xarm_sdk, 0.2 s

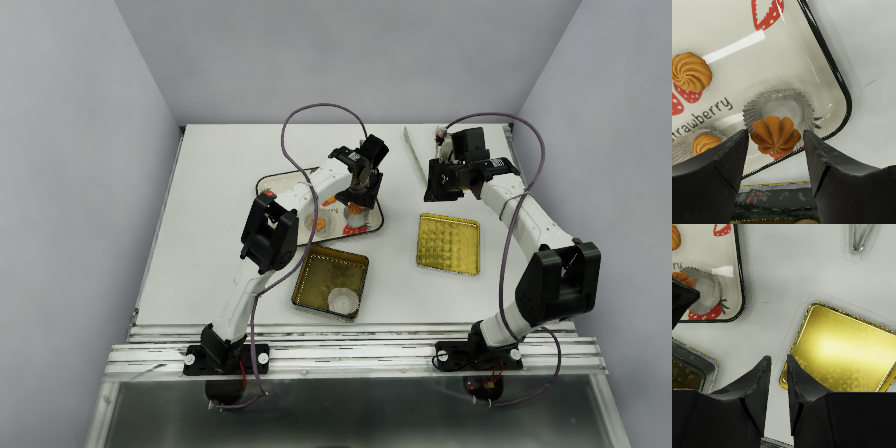R 365 -204 168, 51 26 -82, 16 -97 -21, 14. L 404 -23 75, 36 -12 -92, -33 -95 0, 47. Camera -169 45 952, 50 -1 -86, -1 -100 0
right.set_servo_cartesian([364.8, -204.1, 167.6, -165.7, -32.4, 1.4])
right.set_gripper_position(148)
left.set_servo_cartesian([404.1, -22.9, 75.5, -179.9, -22.4, -19.1])
left.set_gripper_position(475)

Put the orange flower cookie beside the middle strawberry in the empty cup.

right.set_servo_cartesian([364.9, -204.1, 167.8, -165.7, -32.5, 1.4])
right.set_gripper_position(151)
left.set_servo_cartesian([399.7, -24.5, 59.1, -180.1, -22.7, -19.0])
left.set_gripper_position(286)
